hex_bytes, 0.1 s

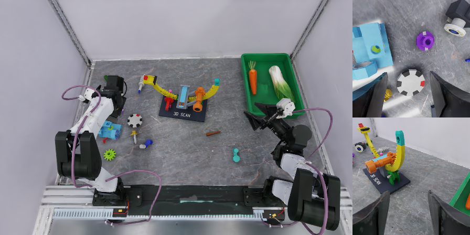R 263 745 442, -63 -15 76, 77 0 64, 55. L -306 840 496, -46 82 34, 31 -21 93, 62. Camera 948, -4 88 48, 100 4 0

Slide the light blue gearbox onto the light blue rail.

80D8007FF80780B7EC5317FF7C3806865849806390
